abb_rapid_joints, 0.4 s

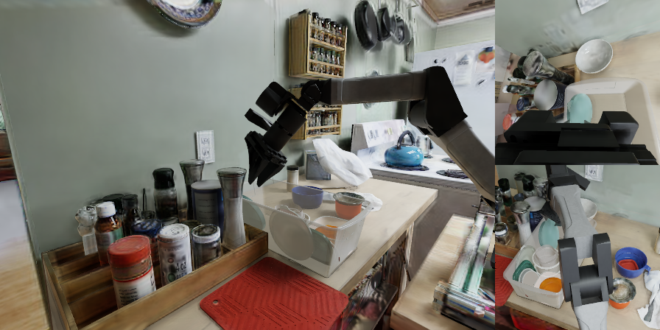R joints 36 133 130 -47 1 40, 452 362 147, 54 36 -76, 4 -91 -41, 30. Camera 23 757 312, 74 -64 -21, -65 -76 -2
MoveAbsJ [36.3,132.7,130.4,-47.3,1.5,40.4], vmax, fine, tool0;
g_MoveTo 30.3;

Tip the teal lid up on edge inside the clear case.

MoveAbsJ [38.2,133.5,129.2,-42.9,5.2,41.6], vmax, fine, tool0;
g_MoveTo 30.1;
